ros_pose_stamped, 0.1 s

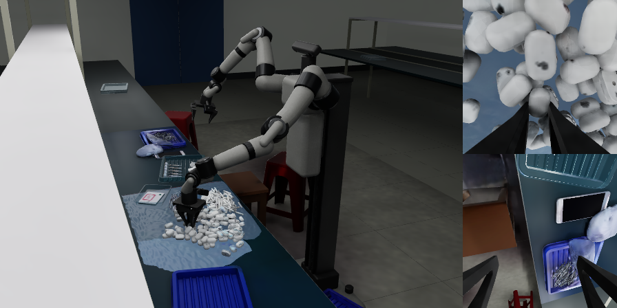R 286 -532 189, 21 -13 -97, 97 -10 23, 84. L 560 222 27, -1 0 -100, -69 73 0, 20. Camera 928 1629 824, -33 -88 -34, -94 35 0
right_pose: {position: {x: 0.2863, y: -0.5320, z: 0.1894}, orientation: {x: 0.739, y: 0.661, z: 0.034, w: 0.122}}
right_gripper: {position: 0.0843}
left_pose: {position: {x: 0.5603, y: 0.2221, z: 0.0273}, orientation: {x: 0.369, y: -0.929, z: 0.000, w: 0.003}}
left_gripper: {position: 0.0201}

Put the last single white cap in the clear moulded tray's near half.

right_pose: {position: {x: 0.2865, y: -0.5318, z: 0.1895}, orientation: {x: 0.739, y: 0.662, z: 0.034, w: 0.122}}
right_gripper: {position: 0.0852}
left_pose: {position: {x: 0.5613, y: 0.2230, z: 0.0302}, orientation: {x: 0.370, y: -0.929, z: 0.000, w: 0.004}}
left_gripper: {position: 0.0000}
